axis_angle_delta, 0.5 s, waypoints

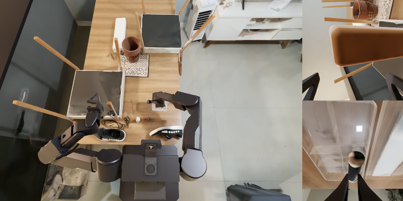R 457 -102 34, -2 -38 -93, 100 -6 0, 13. L 342 299 450, 94 0 -34, -34 0 -94, 99. Camera 50 6 1293, 33 -1 -94, 1 -100 1

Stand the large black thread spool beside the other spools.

right position: -0.1 -0.1 -0.2; rotation: -0.68 -0.61 -0.41 0.2; gripper: 2.1
